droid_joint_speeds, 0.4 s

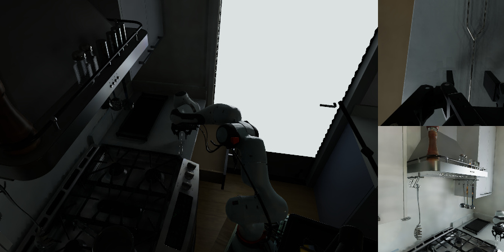R joints 122 -48 -144 -77 -28 114 40, 611 -396 24, -2 2 -100, 86 50 -1, 44. Camera -52 642 1205, 38 -65 -66, -86 -51 0

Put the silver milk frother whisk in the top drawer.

[-0.01, 0.01, 0.00, -0.02, -0.01, 0.02, 0.01, 1.00]
